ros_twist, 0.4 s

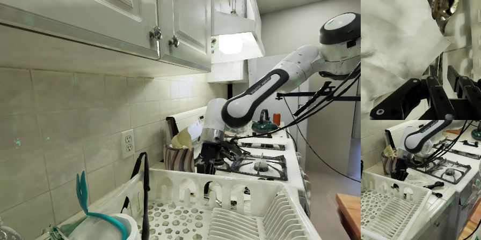R 568 -18 28, 3 46 -89, 8 88 46, 24. Camera 366 525 373, 46 -87 -16, -89 -46 -4

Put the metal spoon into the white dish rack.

twist: {linear: {x: -0.001, y: 0.008, z: -0.013}, angular: {x: 0.00, y: 0.00, z: 0.00}}
gripper: {position: 0.024}
